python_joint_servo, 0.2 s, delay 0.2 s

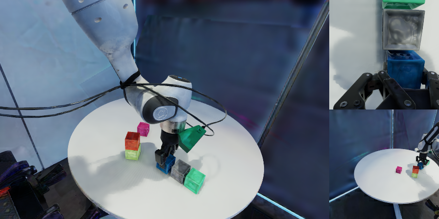R joints -17 40 -2 -112 3 151 -111, 562 -198 40, -3 0 -100, -100 -1 3, 54. Camera 189 -421 509, 73 50 -47, 60 -79 9
arm.servo_j([-0.292, 0.704, -0.043, -1.959, 0.047, 2.633, -1.939])
arm.gripper.move(0.054)

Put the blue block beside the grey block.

arm.servo_j([-0.303, 0.731, -0.033, -1.946, 0.050, 2.672, -1.944])
arm.gripper.move(0.021)
